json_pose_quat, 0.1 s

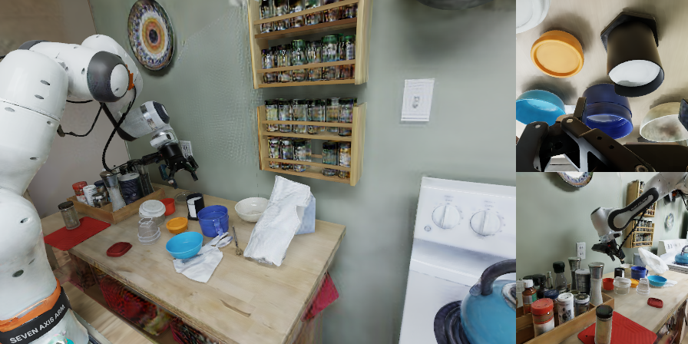R 570 162 137, -8 -50 -87, 99 -15 -1, 87. Camera -76 -623 532, 77 53 -35, 54 -84 -8
{"arm": {"position": [0.570, 0.162, 0.137], "rotation": [0.167, 0.731, 0.631, -0.199], "gripper": 0.087}}

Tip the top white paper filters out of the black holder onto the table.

{"arm": {"position": [0.580, 0.165, 0.137], "rotation": [0.175, 0.740, 0.614, -0.213]}}
